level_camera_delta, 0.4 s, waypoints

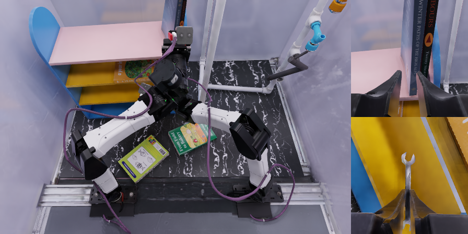R -118 769 589, -72 28 63, 37 -62 69, 8. L -19 466 553, -5 -23 97, 99 11 8, 24. Camera 963, -2 86 51, 100 3 0

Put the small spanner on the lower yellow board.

R497519509498498498497 L500500500500500500501
